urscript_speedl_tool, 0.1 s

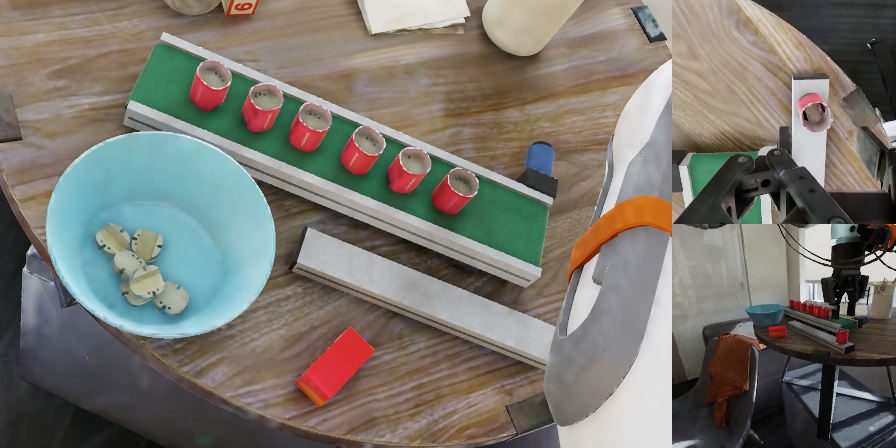R 447 612 273, 3 100 -3, -28 -2 -96, 55. Camera 711, 28 85 45, 95 -31 0

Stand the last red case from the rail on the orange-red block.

speedl(in_tool([0.008, 0.003, 0.026, 0.00, 0.00, 0.00]), a=5)
rq_move(99)
